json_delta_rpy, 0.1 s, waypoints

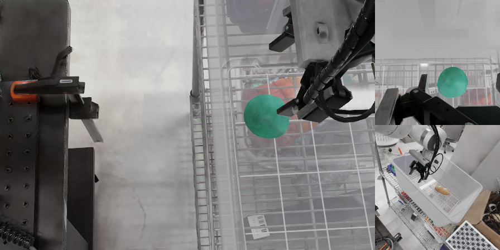R 630 100 154, -48 -2 -87, -3 100 -1, 88. Camera 506 -221 814, 1 37 -93, 100 -3 0

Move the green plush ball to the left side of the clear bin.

{"arm": {"position": {"x": 1.8, "y": 1.1, "z": -0.2}, "rotation": {"roll": 0.6, "pitch": -0.5, "yaw": 0.0}}}
